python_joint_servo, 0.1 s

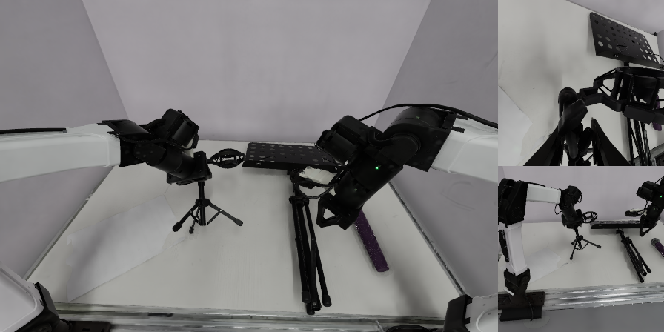R joints 48 85 80 -71 -9 -1, 186 -154 200, 4 28 -96, -78 61 14, 0. L joints -40 94 75 -35 -5 -41, 344 137 174, 50 -30 -81, -4 -95 32, 36. Camera -88 6 591, 75 0 -66, 2 -100 2
right.servo_j([0.841, 1.486, 1.399, -1.234, -0.153, -0.018])
right.gripper.move(0.000)
left.servo_j([-0.698, 1.641, 1.307, -0.603, -0.094, -0.718])
left.gripper.move(0.036)

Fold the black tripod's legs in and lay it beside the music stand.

right.servo_j([0.947, 1.507, 1.354, -1.088, -0.148, -0.148])
left.servo_j([-0.676, 1.654, 1.365, -0.715, 0.164, -0.761])
left.gripper.move(0.000)
